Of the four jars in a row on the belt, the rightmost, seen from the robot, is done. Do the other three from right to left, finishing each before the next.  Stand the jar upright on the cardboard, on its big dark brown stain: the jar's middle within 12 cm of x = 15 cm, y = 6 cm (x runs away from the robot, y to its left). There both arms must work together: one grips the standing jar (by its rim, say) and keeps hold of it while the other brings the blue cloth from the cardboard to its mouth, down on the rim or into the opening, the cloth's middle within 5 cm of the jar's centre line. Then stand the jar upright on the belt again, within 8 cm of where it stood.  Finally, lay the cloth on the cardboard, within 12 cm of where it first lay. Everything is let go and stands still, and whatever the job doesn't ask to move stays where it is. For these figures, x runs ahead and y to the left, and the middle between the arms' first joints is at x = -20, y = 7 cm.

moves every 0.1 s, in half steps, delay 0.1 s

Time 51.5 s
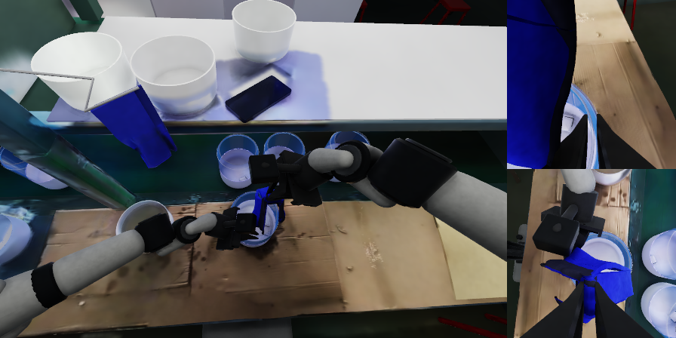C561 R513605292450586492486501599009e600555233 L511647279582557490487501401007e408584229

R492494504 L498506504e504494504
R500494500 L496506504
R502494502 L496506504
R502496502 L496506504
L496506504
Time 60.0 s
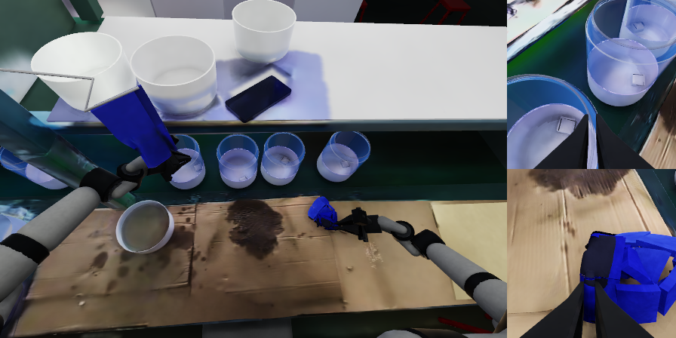C561 R580683295419559507509500600009e611593231 L455648342563557553564500424006e410585235

R498494508 L500506500
R500496508 L500506500
R502496508 L500504500
R500496508 L500504500
R498498504 L500504500
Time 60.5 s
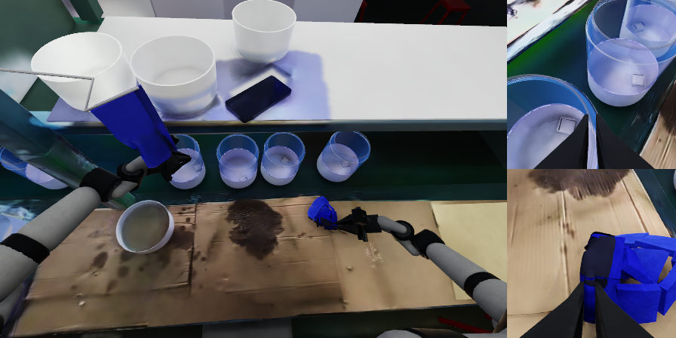C561 R580682296419558507509500600009e611593231 L455648342563556553564501424006e410585235

L500504500
L500504498
L500504498
L500504498
L500504498
R500500500500500500538 L500504498498500500528
R500500500500500500538 L500504498498500500528
R500500500500500500530 L500502498500500500523
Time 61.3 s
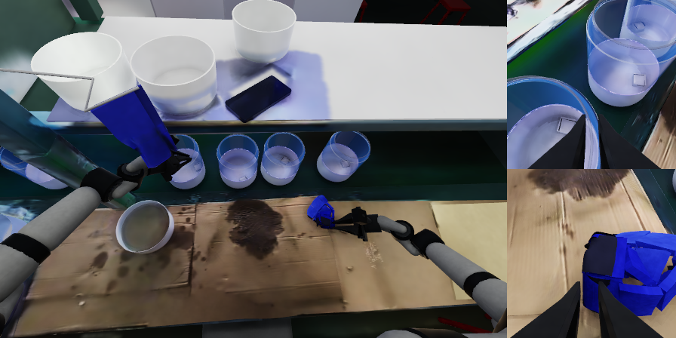C561 R580682296419558508509500600015e611593231 L455648342563556554564501424011e410585235

R502500500500500500509 L502494502500500500505
L502490502
L502492502
L502494500
R504482500 L498488498504500494500
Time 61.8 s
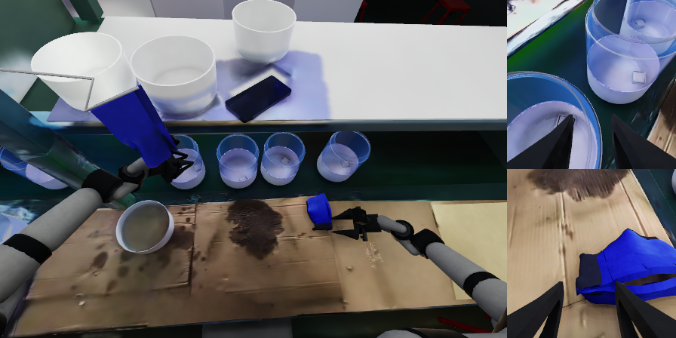C561 R580682296419558508509500600044e611592231 L455650341563557553565500424033e410586235

R508466500 L496480498509500490500
R508450496498498494500 L495468486513502485500
R508438496499496486500 L495466472513502483500
R502440498499492474500 L501476442509506486500
R498448498500490464500 L506488420504510492500
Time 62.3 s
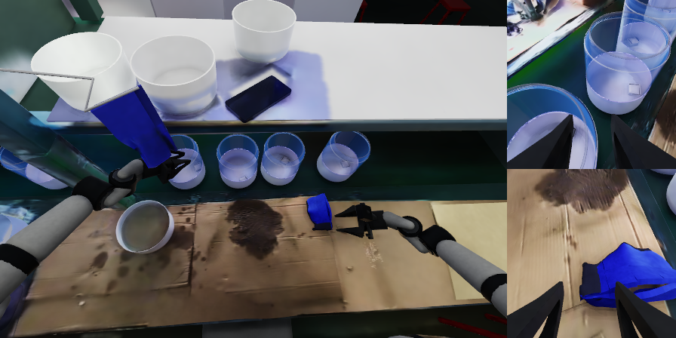C561 R579672296422562506507500600044e611585228 L454643338568546557563502423033e408584230

R494454500500490464500 L506498424500508496500
R494456500502492468500 L501496446500506496500
R498468500501494474500 L501492474
R498478498499496480500 L503496490
R502492496499498490500 L504500496
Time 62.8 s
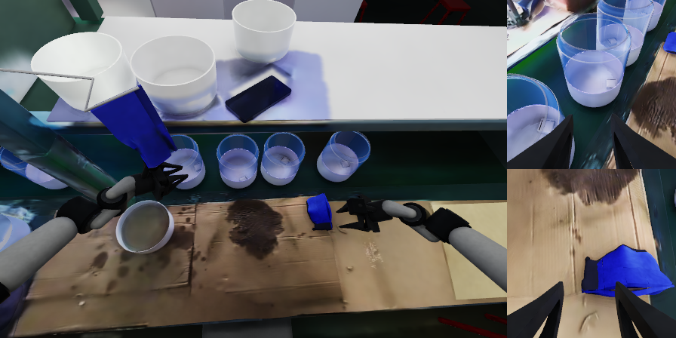C561 R577662296440580500500499600044e611572223 L455642326572544554559502419033e405579222

R502500494 L504500496
R504504492 L504500496
R504504492 L504500496
R504504492 L504500496
R504506492
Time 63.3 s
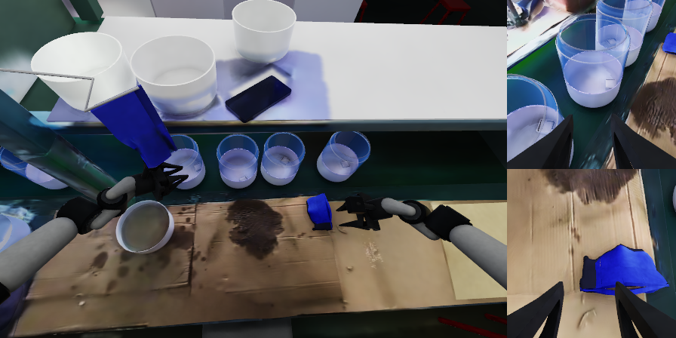C561 R577661297441581500499499600044e610570222 L455642325572544553559501419033e405579222

R504504494
hold
hold
hold
hold
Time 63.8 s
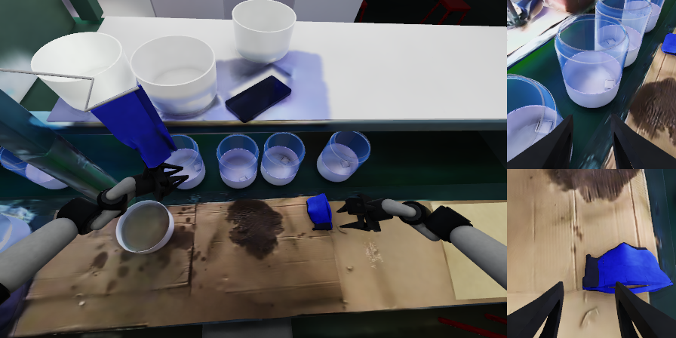C561 R577662296442581500499500600044e610570222 L456642325573543553559501419033e405579222

hold
hold
hold
hold
hold
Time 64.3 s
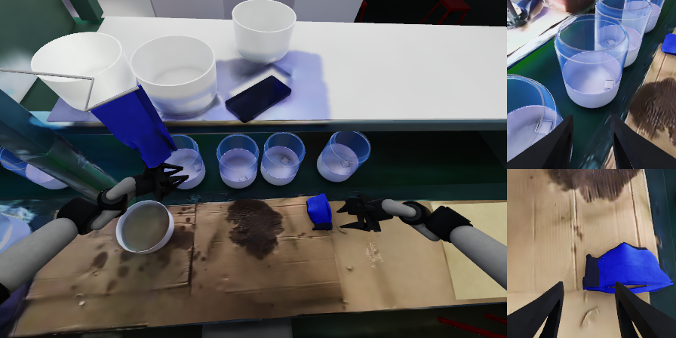C561 R577662296442581500499500600044e610570222 L456642325573543553559501419033e405579222

hold
hold
hold
hold
hold
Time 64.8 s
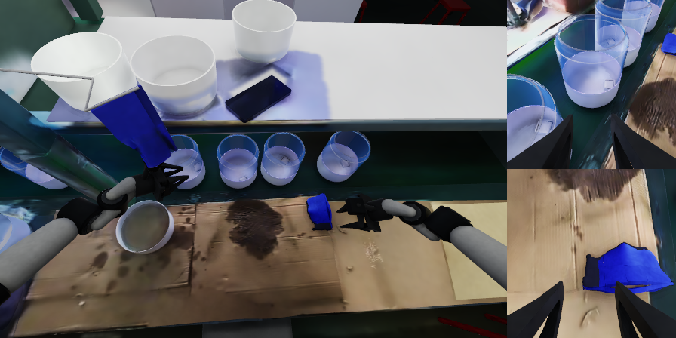C561 R577662296442581500499500600044e610570222 L456642325573543553559501419033e405579222

done
